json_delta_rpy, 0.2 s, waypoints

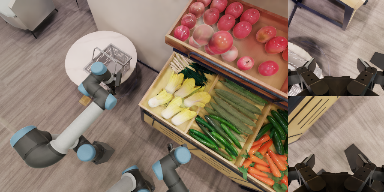R 321 -254 287, -4 0 -100, -67 -74 3, 85. L 488 315 370, 13 -10 -99, -89 -46 -7, 85. Camera 243 -92 1298, 30 20 -93, 56 -83 0

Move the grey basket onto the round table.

{"right": {"position": {"x": -0.1, "y": 0.0, "z": -0.1}}, "left": {"position": {"x": 62.8, "y": 51.2, "z": 20.0}, "rotation": {"roll": 0.2, "pitch": -5.9, "yaw": -7.9}}}
